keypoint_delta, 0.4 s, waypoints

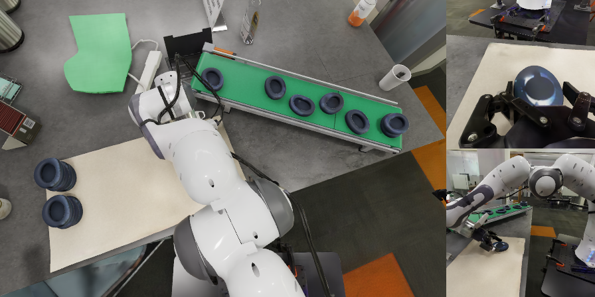R 10 796 180, 39 53 -75, -89 1 -45, 88. Camera 818, 9 94 32, 100 -9 0

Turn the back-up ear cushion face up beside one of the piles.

R505503494505497502497498497
